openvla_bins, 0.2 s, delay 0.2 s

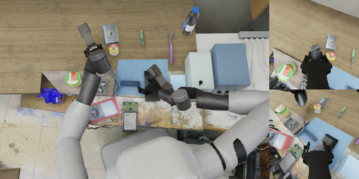R 48 -25 1134, -54 -27 80, 75 -60 30, 60. L -205 -199 1129, -28 -36 89, 90 -43 12, 39. Camera 1142, 0 -26 -96

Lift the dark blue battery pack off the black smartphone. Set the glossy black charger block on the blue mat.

131 130 127 125 130 137 217 141 133 123 128 129 135 0
